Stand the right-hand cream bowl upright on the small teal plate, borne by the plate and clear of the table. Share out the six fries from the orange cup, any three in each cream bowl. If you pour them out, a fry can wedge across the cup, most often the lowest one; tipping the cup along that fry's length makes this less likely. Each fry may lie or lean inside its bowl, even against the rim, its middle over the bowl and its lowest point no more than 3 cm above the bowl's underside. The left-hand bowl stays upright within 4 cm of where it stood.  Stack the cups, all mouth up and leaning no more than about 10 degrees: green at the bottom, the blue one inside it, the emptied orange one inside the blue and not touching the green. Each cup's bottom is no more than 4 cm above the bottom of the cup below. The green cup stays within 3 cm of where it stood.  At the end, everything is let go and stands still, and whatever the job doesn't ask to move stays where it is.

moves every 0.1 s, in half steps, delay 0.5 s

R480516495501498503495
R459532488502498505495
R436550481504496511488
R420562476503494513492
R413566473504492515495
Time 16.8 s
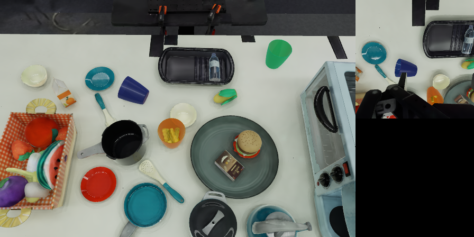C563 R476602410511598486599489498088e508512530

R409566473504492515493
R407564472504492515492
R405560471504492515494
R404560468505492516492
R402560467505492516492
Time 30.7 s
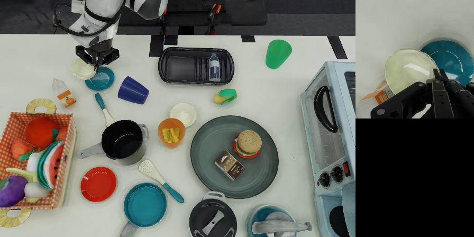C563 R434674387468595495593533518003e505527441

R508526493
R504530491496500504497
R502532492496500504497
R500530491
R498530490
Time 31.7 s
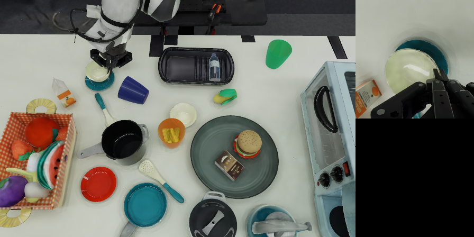C563 R443679388469595496593531518003e508529439

R491516487495500502529
R493516487495500502529
R492514489496500503526
R493512492498500504517
R495506493499498502508
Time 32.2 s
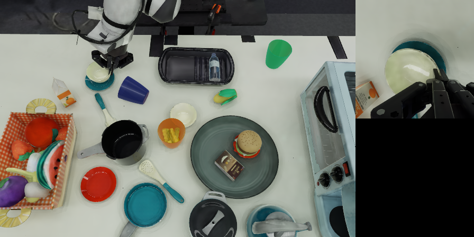C563 R443681389469595496593532518003e508530438

R498502495
hold
R500496500
R499496502
R501496503
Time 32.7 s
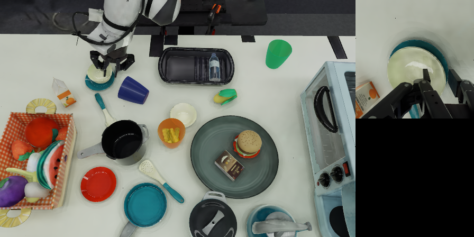C563 R442682388468594494593533517032e508532437

R501496503
R501496503
R501496503
R502496501
R502496501
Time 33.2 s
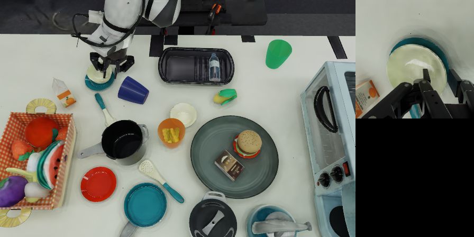C563 R442683387467594494593533517032e508533436

R504496502
R504496502
R504496502
R504498502
R503498504
R503500504
R502500505
R502500505
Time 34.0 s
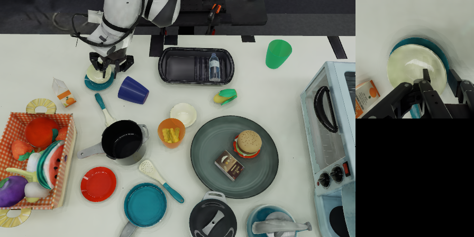C563 R442683387467594494593533518032e508532436

R503500504
hold
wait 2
R510474503
R520446505
R531420500506492496508
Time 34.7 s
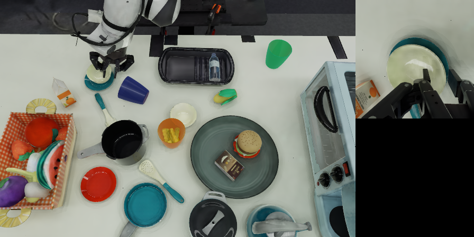C563 R442682387468594494593533518032e508531437

R543404495510482489508
R545420486515468483518
R536440482517460479512
R523460480516454477521
R513474473515452478512
R507482468513452478522
R509486464511452479513
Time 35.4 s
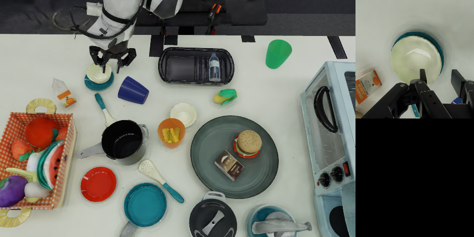C563 R446674386470595495593530523041e509526443

R512490462507452477519
R515492461504450478511
R514494462503450477512
R514496462500450478505
R509500473501466485500
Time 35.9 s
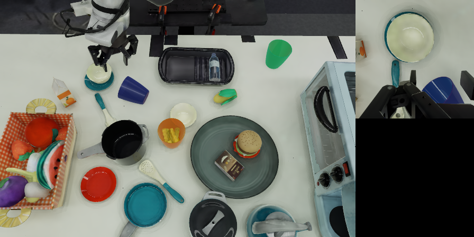C563 R451666383486599497585514551068e502519453

R508502475498470486500
R509504478497472487500
R512506477498470486500
R510506476498470486500
R508506475498472486500
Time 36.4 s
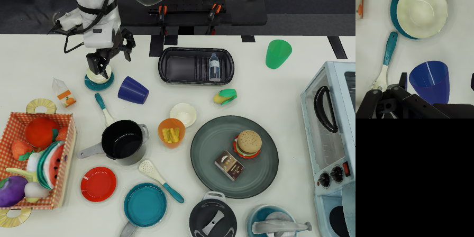C563 R454663377501600495565503576087e496519454

R508508475497472487500
R504512478499478488500
R502516483500488491500
R500520487501494494500
R499524488
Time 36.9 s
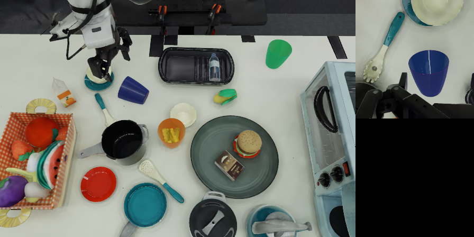C563 R457661374510599494548501588087e494519455

R500526491
R500526491
R497524492
R497518492
R496508494
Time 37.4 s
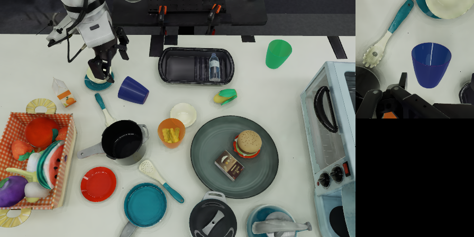C563 R457659372515599492537502593087e492519455

hold
R500496500
R501494503
R503494504
R502494505
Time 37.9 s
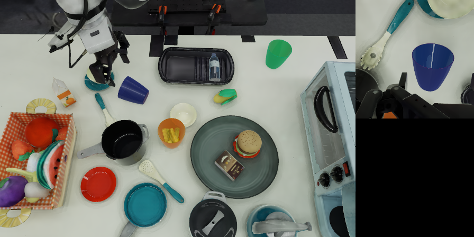C563 R458662371516598494537500593087e491521453

R502494505
R502494505
R502494505
R502496505
R502496505
R502498505
R502498505
R502500505
hold
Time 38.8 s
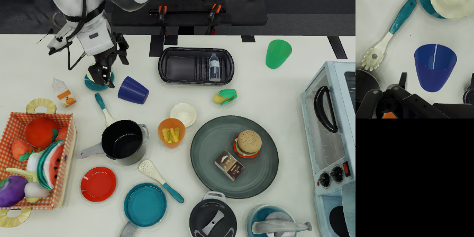C563 R457662370517598494537500593087e491521452

hold
hold
hold
hold
R502512496
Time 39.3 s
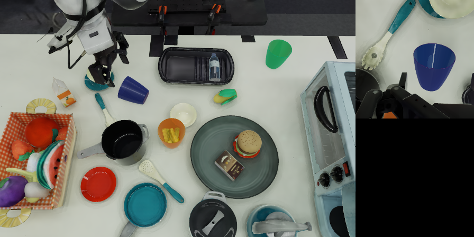C563 R457662371517598494537500593087e491521453

R504522496
R507540495500504500500
R509558491
R509572487
R506580483
R502566483
R500560482
R497552479
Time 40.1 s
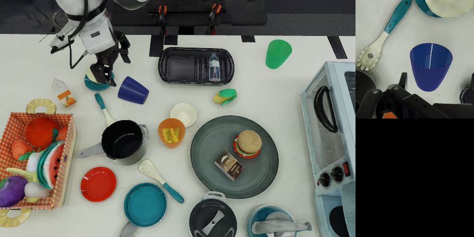C563 R458663372517598494538499593087e491521453

R496546476
R496542476
R495540475
R495538475
R494538477
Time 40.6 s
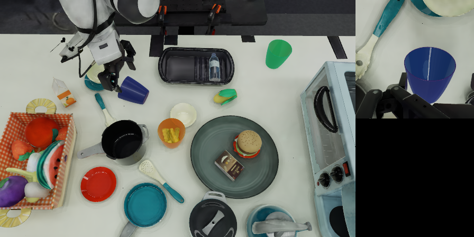C563 R461672373517598495539498592087e489525448

R494536477
R492534476
R492532476
R491528478
R491524478
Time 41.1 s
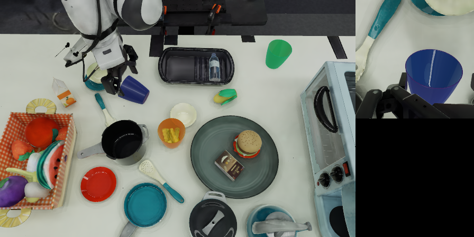C563 R462677373517598495540498592087e488527446

R491522478
R491520478496496503500
R493518479496496503500
R492518480496496503500
R493518483496496503460
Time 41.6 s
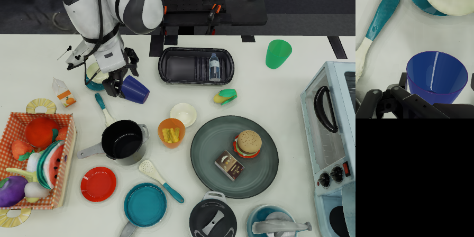C563 R462679372517598495540497592087e488529444

R495516488497498501460
R496510494498498499460
R499502497500500500460
R501504503500500500460
R503504504500500500460
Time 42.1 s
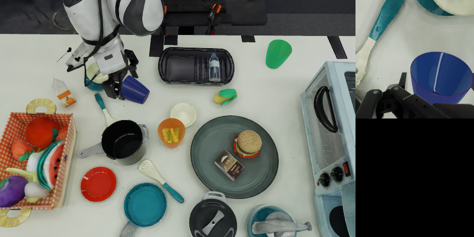C563 R461680371516598494540499592085e487530443

R502504505
R502504505
R502504505
R502504505
R502504505
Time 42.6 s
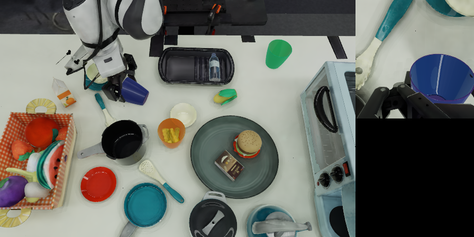C563 R461681369516598493539500592076e487530442

R502504505
R502504505
R502504505
R502504505
R502504505
R502504505
R502504505
R502484505
R502464505
R517432511508508497490
R532402516514514494490
R564394528529530487490
R590398538540540482490
R612414549550550480490
R621428553556554481490
R621438558563556486490
R620442560570556490490
R618440559573554496490
R616440555577554502490
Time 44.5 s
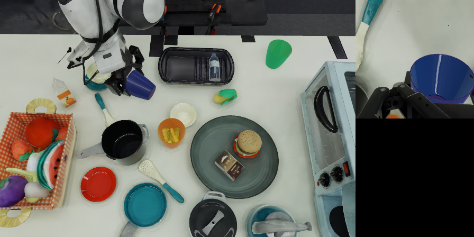C563 R470671370524597501550486586075e491526446

R613444552580550511490
R612448549583548517490
R610452548583544526490
R609454545583540530490
R607454544581536538490
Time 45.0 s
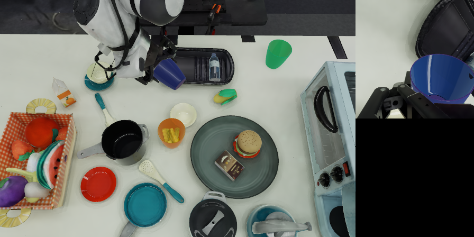C563 R495663378540588526569452554075e496525446

R606452544581532545490
R600452541577528552490
R598452537573526556490
R592452535572520558490
R590450536572516558490
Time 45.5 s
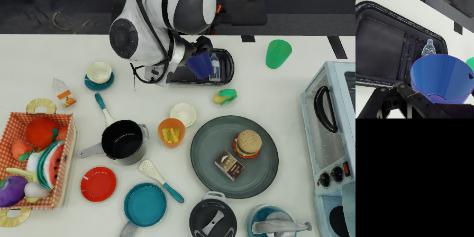C563 R518655387545572552582443508075e503528441

R574454530565510550490
R560460523556506541490
R539468517545504531490
R521470511535502524490
R506472505524502519490
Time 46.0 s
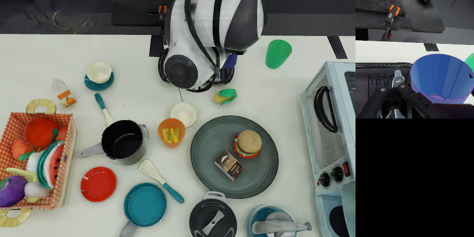C563 R539650394539555574592470475075e511535434

R496472503517500515490
R494472504513500515490
R494470504511500514490
R493470505509500513490
R493470505509500513490
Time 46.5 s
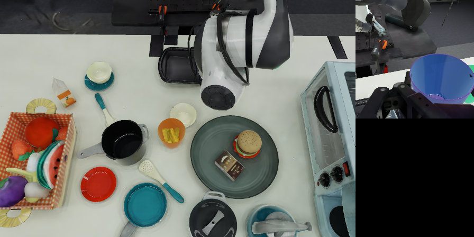C563 R550647398534539586594492467075e517543428

R493476505507500513490
R493484505504500511490
R493492505501498507490
R493496505
R494496504
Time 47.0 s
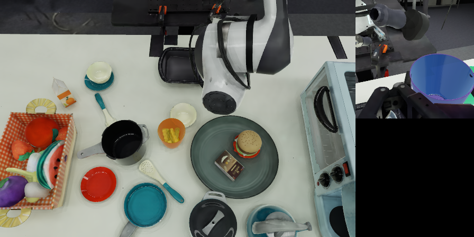C563 R551646397533536587594495466075e517545426

R494498504
R496498504
R496500503
R498500504
R500502504
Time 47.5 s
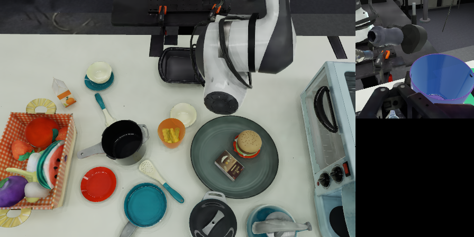C563 R551644397532535588594500466075e517545427

R500502504
R500502504
hold
hold
hold
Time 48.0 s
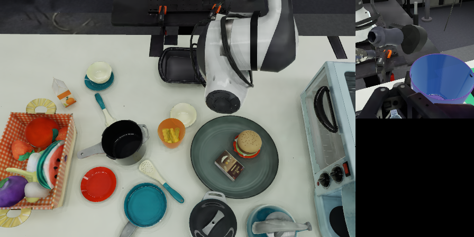C563 R550643397531536588594501467075e518545427

hold
hold
hold
hold
hold
R521504504
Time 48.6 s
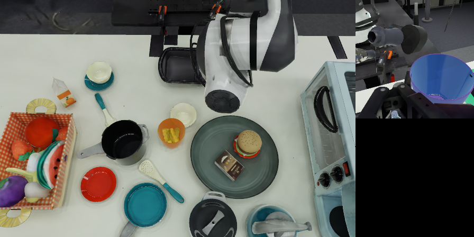C563 R550643398531536588594501467075e518545427

R538506508
R568508516
R591510523
R581506520
R586506520
R589504519502506501490
R574502512504508502490
R580504515503508504490
R588504517503508504490
R576504513503508504490
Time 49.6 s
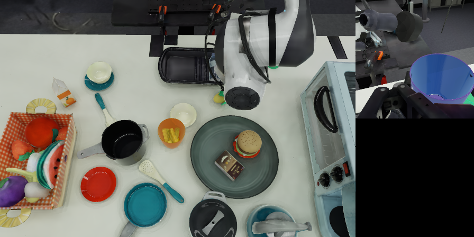C563 R560645401529536589595499469075e521544428

R581512516503506504490
R583522517503506504490
R568542511503508504490
R551556505504508504490
R532552498505508503490
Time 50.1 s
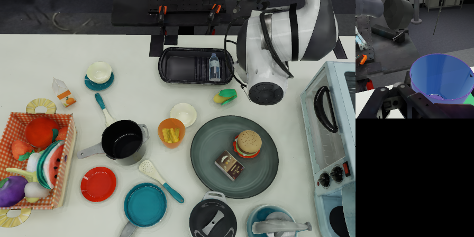C563 R573646405529536589595498469075e526544429

R521552493506508501490
R519548489506508501490
R518544487504506500490
R519538485504506500490
R520534483503506499490
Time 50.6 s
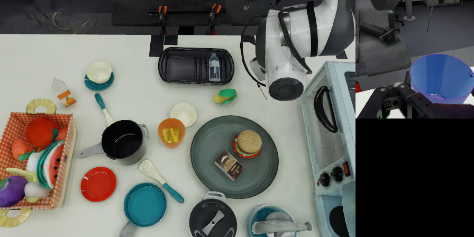C563 R583651409529538588595498470075e530545429

R520532483504506497490
R520530483504504497490
R520528483504504497490
R520528483504504497490
R519528485
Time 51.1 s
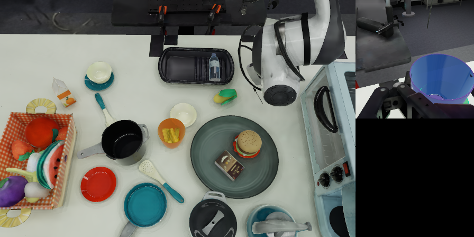C563 R583658410529537588595500468075e531549427

R519522485
R518518487
R516514486
R517512484
R517510484502504496514
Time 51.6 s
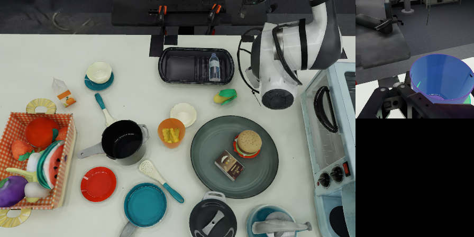C563 R584661410530537588595501468075e531551426

R516510486502504496512
R515510487502504496512
R511508492504502497506
R506504496
hold
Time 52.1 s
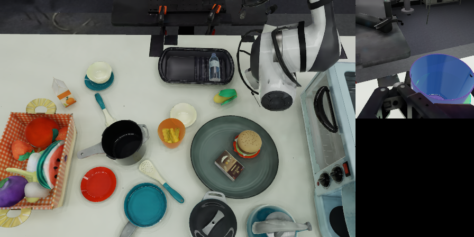C563 R584663409530537588595501468075e531552425

R500494500
R497490501
R496488503
R496490503
R498494504
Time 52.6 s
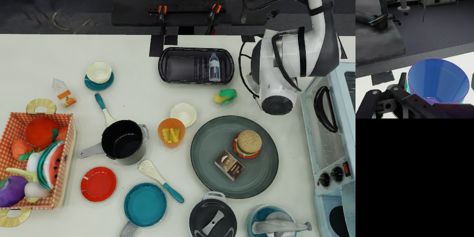C563 R586665408531536588594499467088e532555424

R498496504
R499496502
R499498502
hold
R489476486
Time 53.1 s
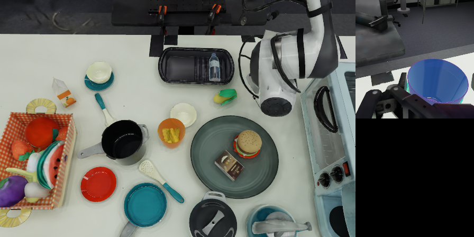C563 R586664407532535588594499467088e531556424

R478454471
R460430446492490507500
R442416424486478511500
R425430422474460521500
R420452427467446526500
R419476438463434531500
R423490444462428532500
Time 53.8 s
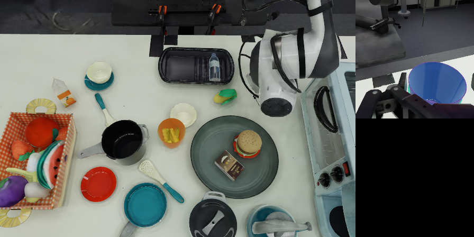C563 R585661406532534589594499467088e531555424

R420498445463420529500
R417498443466416528500
R410496438470412525500
R408494434473410522500
R408498430477408520500
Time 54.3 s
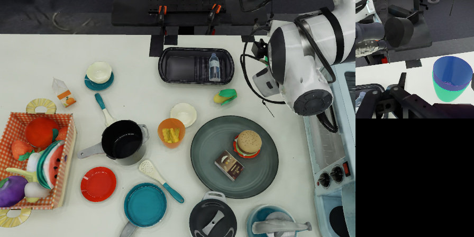C563 R571649393505550586599508490088e532552426

R408500434480404517500
R405502439486402515500
R404502446493400514500
R404500450498400513500
R405500453505398513500
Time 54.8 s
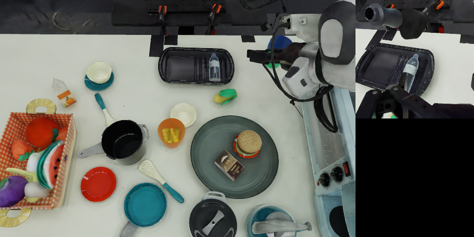C563 R557648383455562564589529535088e541549431

R409500455510398512500
R411500458514398512500
R417502461519398512500
R421504465522398513500
R427508468527400513500
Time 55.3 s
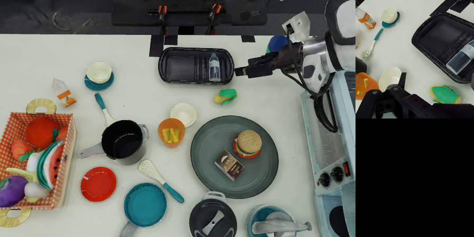C563 R541650369421558522553544573088e545541438

R431512472531402513500
R435516474536406513500
R436518475538408514500
R441520475539412517500
R443522476538414519500
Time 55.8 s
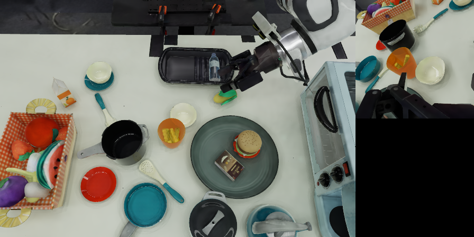C563 R525651357416548474497543590088e540531445

R446526478538418523500
R451528478536418527500
R461526483530430526500
R470526489524440523500
R484524496518456518500
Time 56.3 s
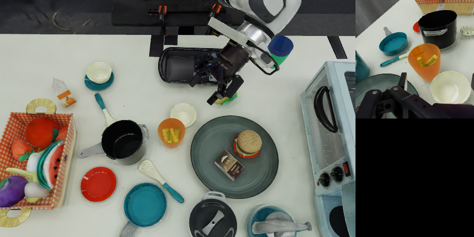C563 R511654347436546439444527579088e532525448

R495526502514468512500
R504526506512480508500
R507524508512488504500
R508522511510492503500
R507520508511492501500
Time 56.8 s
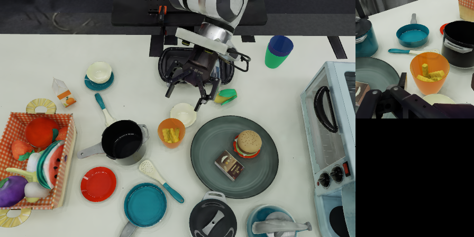C563 R501656341458547422414506550088e524524446

R507518508511492501500
R507518508509492500500
R504514506508494502500
R501510503
R502506501
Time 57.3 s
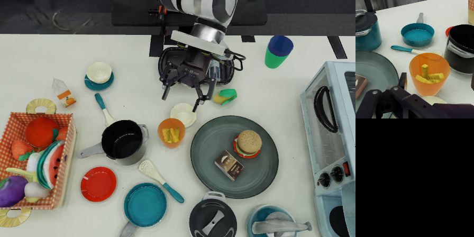C563 R500657340463547420410502543088e523525445

hold
hold
hold
hold
hold
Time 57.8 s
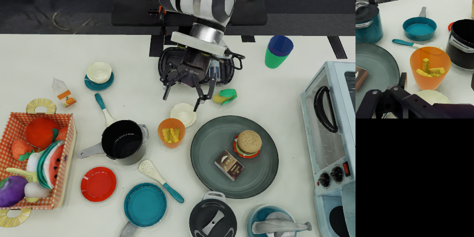C563 R500659342465550421408500540088e523525445

hold
hold
hold
hold
hold
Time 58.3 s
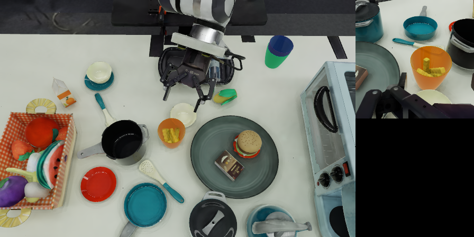C563 R501660341466550421408500540088e523525444

R496506494
R495514488
R494524477
R492534467
R488540461
R484544456
R481544453
R479542452498502495500
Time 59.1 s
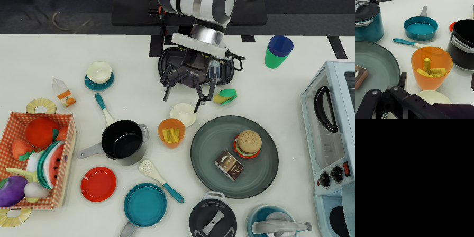C563 R501660341466550421408499539088e523526444

R486534462499502493500
R487530467499502493500
R492528471499502493500
R494524472499502493500
R495522475497502492500
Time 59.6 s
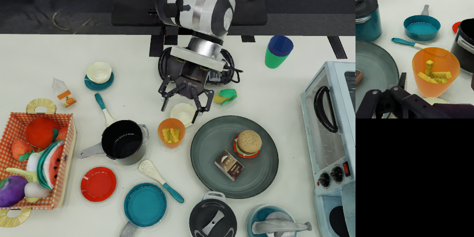C563 R499665335465549421408497539088e525532438

R494522477498502490500
R495520479498502490500
R495520479500502491500
R495518482499502493500
R496518485499502493500
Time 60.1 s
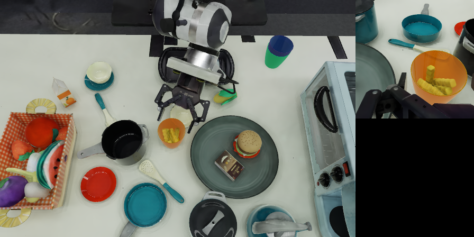C563 R496669329464549421408496539088e525536434

R499516488499502493500
R501514494499502493500
R502510496499502493500
R501508498499502493500
R501508498497502492500
